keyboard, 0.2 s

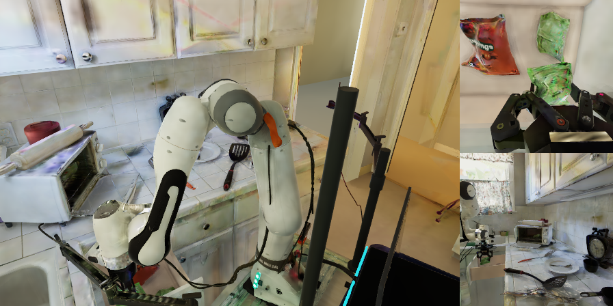R -299 831 606, 3 100 0, 54 -2 -84, 70. Camera 721, 0 47 88, 100 0 0

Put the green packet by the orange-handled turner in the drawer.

> f15 x41
